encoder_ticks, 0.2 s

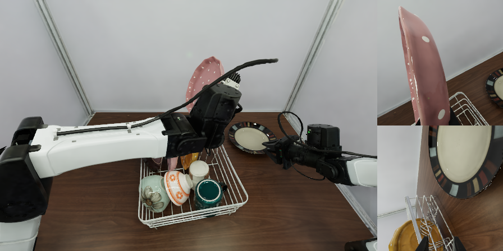R joints 9 77 29 17 -22 78, 353 -285 116, 73 49 -48, -41 -25 -88, 25. L joints -67 122 111 -4 -58 14, 353 -68 315, 98 -15 -14, -19 -88 -44, 16. Camera -87 5 582, 77 0 -63, 0 -100 0
2145,2927,2373,2247,1793,2939,25,1281,3433,3308,2000,1391,2206,16

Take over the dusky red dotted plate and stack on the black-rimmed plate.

2149,2860,2486,2083,1685,2882,25,1267,3436,3312,1892,1359,2322,0
